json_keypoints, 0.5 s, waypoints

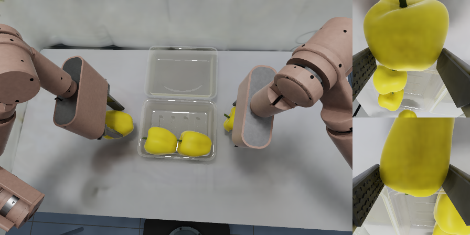R 467 -128 94, 15 6 -99, -98 12 -14, 63. L 449 175 96, -9 -25 -96, 99 9 -11, 68. Camera 292 -22 711, 27 7 -96, 5 -100 -6
{"right": {"points": [449.9, -134.9, 212.5, 508.1, -132.8, 99.8, 426.7, -122.6, 88.3]}, "left": {"points": [459.4, 205.4, 211.4, 492.4, 178.9, 90.8, 405.6, 171.2, 100.7]}}

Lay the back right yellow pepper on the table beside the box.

{"right": {"points": [447.0, -147.6, 188.1, 502.0, -147.4, 74.6, 425.9, -137.5, 64.2]}, "left": {"points": [454.7, 219.0, 187.5, 485.3, 192.6, 66.9, 401.8, 184.8, 77.0]}}
